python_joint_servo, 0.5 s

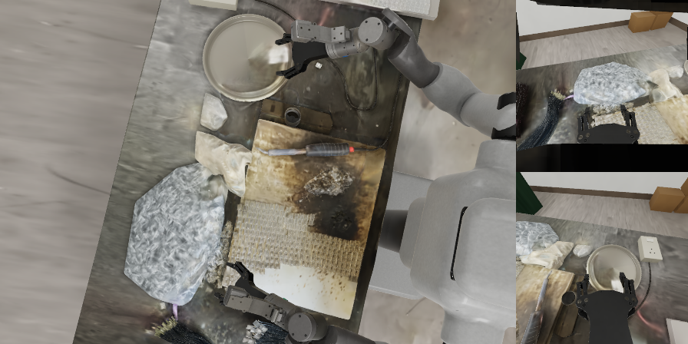R joints -6 18 24 -116 -10 55 49, 470 -338 147, 78 21 -58, 27 -96 2, 72. L joints 6 22 3 -125 -37 60 17, 467 235 125, 80 -12 -59, -13 -99 2, 72. Camera 432 45 1312, 2 -8 -100, -97 -25 0
right.servo_j([-0.096, 0.314, 0.410, -2.016, -0.180, 0.967, 0.853])
right.gripper.move(0.072)
left.servo_j([0.097, 0.389, 0.051, -2.175, -0.643, 1.056, 0.288])
left.gripper.move(0.072)

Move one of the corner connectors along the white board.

right.servo_j([-0.132, 0.463, 0.399, -1.971, -0.172, 0.922, 0.967])
right.gripper.move(0.066)
left.servo_j([0.022, 0.642, 0.100, -2.108, -0.719, 1.067, 0.108])
left.gripper.move(0.067)
